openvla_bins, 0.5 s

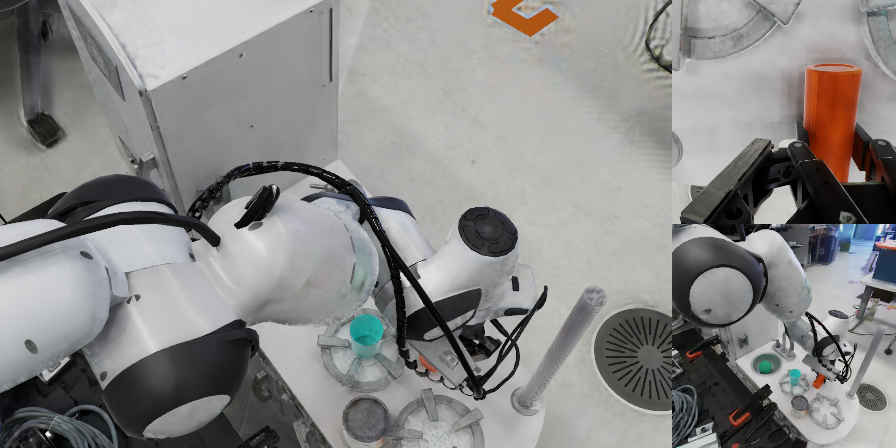R 171 176 1185, -1 49 87, -71 -62 34, 34. Camera 1124, 0 -51 -86

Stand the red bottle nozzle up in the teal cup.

126 113 107 128 158 179 0
